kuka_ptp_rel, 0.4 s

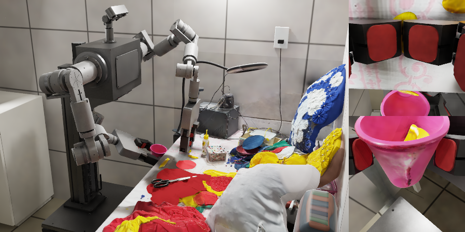R joints -78 89 138 100 129 82 100, 196 121 -54, 52 68 -51, 67 -70 -25, 56. L joints -33 107 -151 78 41 68 -76, 357 122 -8, -11 2 -99, -2 -100 -1, 0. Camera 939 -1679 890, -32 88 -34, 94 34 0

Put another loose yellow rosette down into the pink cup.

R: GRIP(45.1)
L: PTP_REL {A1 -0.94, A2 -0.30, A3 -1.00, A4 3.38, A5 -0.40, A6 -1.27, A7 -2.06}
L: GRIP(0.0)
